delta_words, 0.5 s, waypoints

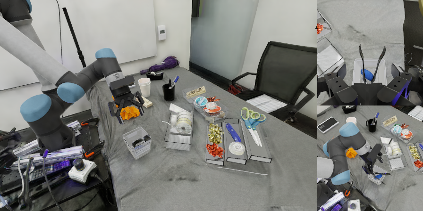R -137 413 513, 34 81 -49, -82 -1 -57, 85. Camera 616, -4 57 82, 100 7 0

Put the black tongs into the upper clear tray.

R left 9 up 77 away 10 tipaway 18 cw 1 tipleft 12 open 1
